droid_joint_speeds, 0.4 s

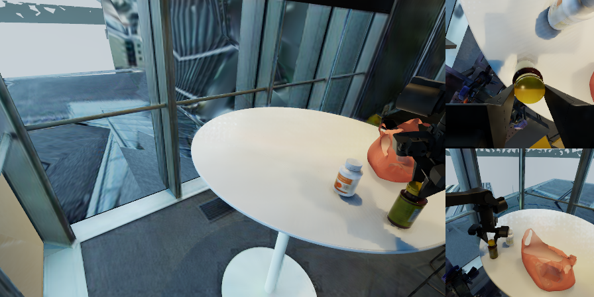R joints 0 113 105 -81 0 -37, 378 2 108, 1 0 -100, 60 -80 1, 35. Camera 293 563 395, 73 -46 -49, -52 -86 4

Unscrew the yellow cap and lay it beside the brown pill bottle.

[-0.01, 0.00, 0.01, 0.00, -0.02, -0.50, 0.72]
